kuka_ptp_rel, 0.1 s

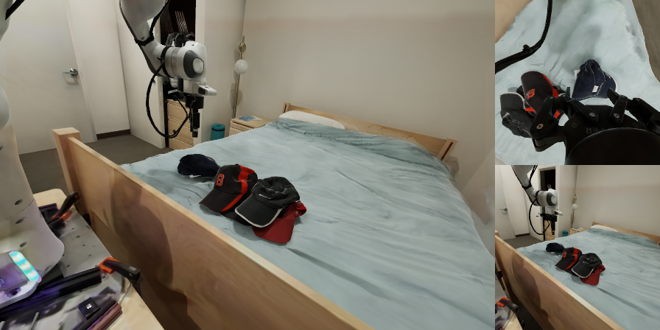R joints 7 21 11 -110 -7 128 56, 579 173 203, -5 -5 -100, 54 84 -7, 88. Camera 30 -496 482, 76 50 -42, 60 -79 14

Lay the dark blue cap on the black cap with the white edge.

PTP_REL {A1 0.14, A2 0.34, A3 -0.03, A4 0.48, A5 -0.06, A6 -0.41, A7 0.26}
